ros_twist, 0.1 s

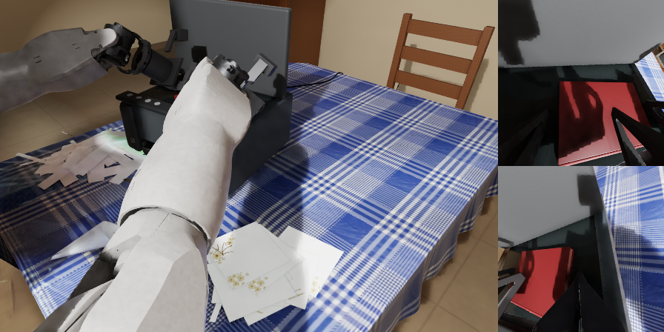R 719 2 163, 66 46 -59, 19 -87 -46, 0. L 697 149 174, 78 -16 -61, -1 -97 24, 90. Camera 225 -521 504, 57 59 -57, 72 -70 0

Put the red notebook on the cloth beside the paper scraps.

right_twist: {linear: {x: 0.000, y: 0.030, z: 0.005}, angular: {x: 0.00, y: 0.00, z: 0.00}}
right_gripper: {position: 0.000}
left_twist: {linear: {x: 0.009, y: -0.038, z: 0.016}, angular: {x: 0.02, y: 0.00, z: 0.03}}
left_gripper: {position: 0.089}
